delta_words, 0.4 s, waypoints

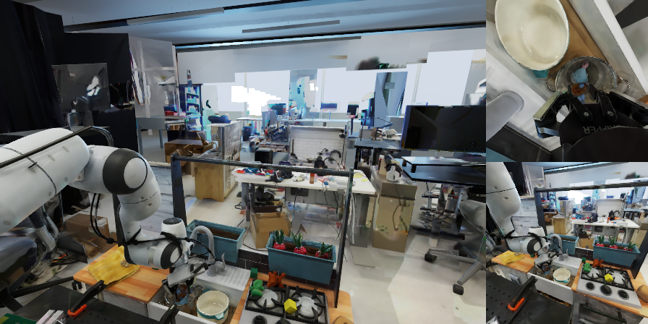R -250 771 787, 3 100 5, -86 5 -51, 49. Camera 840, 0 26 97, 100 0 0

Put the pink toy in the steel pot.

R left 59 up 104 away 22 tipaway 14 ccw 14 tipright 8 open 41
